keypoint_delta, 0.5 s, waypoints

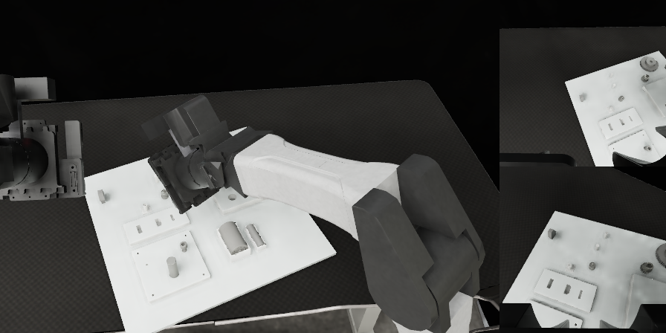R -110 602 507, -49 70 52, 72 -1 69, 36. L -283 497 438, -5 68 74, 100 0 6, 74. Camera 711, 0 72 70, 100 0 0

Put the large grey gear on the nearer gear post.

R548538662501436577537436559 L500500500
